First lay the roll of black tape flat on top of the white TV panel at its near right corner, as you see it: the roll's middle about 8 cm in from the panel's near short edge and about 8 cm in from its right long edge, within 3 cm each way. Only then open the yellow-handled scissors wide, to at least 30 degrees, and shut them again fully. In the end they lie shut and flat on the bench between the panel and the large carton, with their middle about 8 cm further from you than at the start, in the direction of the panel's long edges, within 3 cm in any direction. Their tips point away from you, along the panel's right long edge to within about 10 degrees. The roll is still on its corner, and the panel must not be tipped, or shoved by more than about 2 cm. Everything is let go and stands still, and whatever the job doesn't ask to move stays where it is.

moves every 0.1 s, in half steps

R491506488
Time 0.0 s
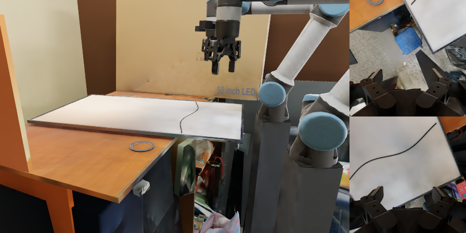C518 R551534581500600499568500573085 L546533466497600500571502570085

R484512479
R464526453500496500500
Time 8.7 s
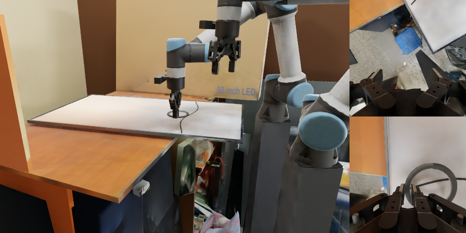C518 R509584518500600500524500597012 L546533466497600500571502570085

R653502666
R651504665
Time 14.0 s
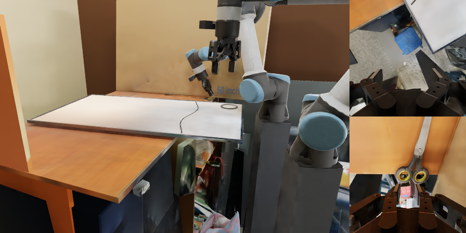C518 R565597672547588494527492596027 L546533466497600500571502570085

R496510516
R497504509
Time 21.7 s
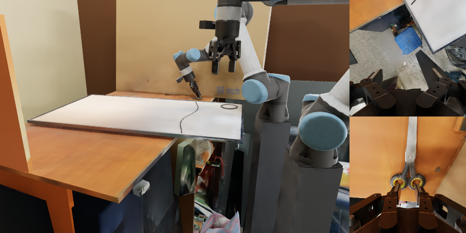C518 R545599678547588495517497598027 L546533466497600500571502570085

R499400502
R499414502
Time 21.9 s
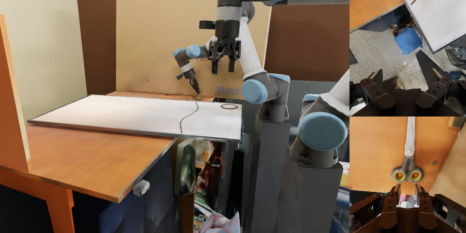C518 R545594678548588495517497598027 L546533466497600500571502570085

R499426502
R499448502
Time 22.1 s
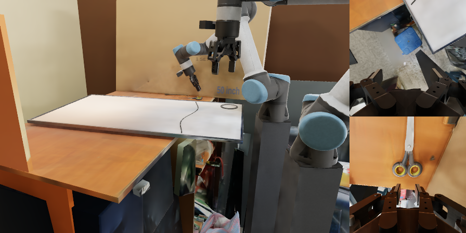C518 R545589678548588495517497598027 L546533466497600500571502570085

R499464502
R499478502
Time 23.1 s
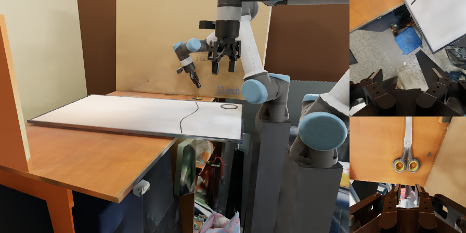C518 R545585678547588496517496598027 L546533466497600500571502570085

hold
hold
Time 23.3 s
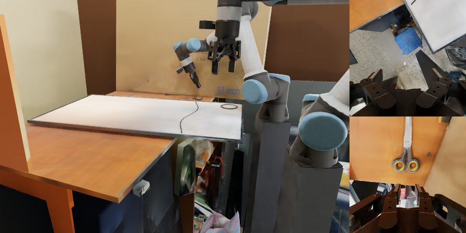C518 R545585678547588496517496598027 L546533466497600500571502570085

R501504498
R501504498
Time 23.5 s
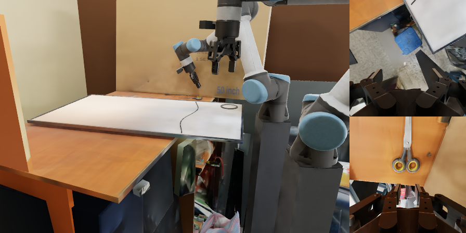C518 R545585678547588496517496598027 L546533466497600500571502570085

R501504498
R501504498
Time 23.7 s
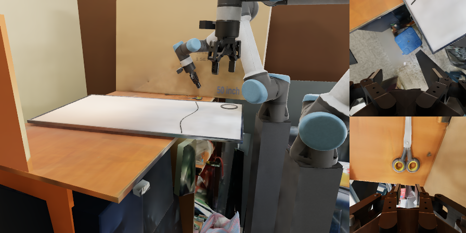C518 R545585678547588496517496598027 L546533466497600500571502570085

hold
hold
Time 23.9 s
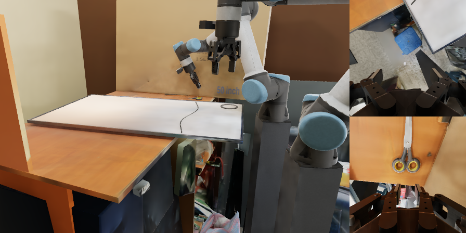C518 R545586678547588496517496598027 L546533466497600500571502570085

done
